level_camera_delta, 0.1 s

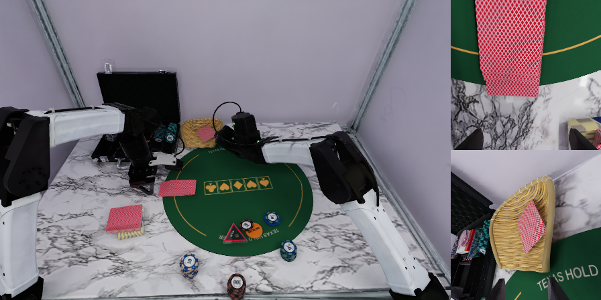R -10 561 726, -49 40 77, 72 68 11, 35. L -223 582 523, 10 99 2, 9 1 -100, 75. Camera 637, 1 65 76, 100 -1 0

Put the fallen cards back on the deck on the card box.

R500500500500500500501 L510495507498505503501
